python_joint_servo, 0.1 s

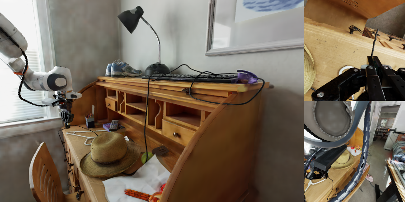R joints 13 27 11 -107 -8 134 25, 585 246 136, -1 -1 -100, -5 100 0, 2. Camera 235 -677 451, 77 62 -18, 63 -78 0
arm.servo_j([0.220, 0.476, 0.191, -1.871, -0.139, 2.345, 0.431])
arm.gripper.move(0.002)

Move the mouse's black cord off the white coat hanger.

arm.servo_j([0.184, 0.358, 0.194, -2.080, -0.126, 2.448, 0.425])
arm.gripper.move(0.000)
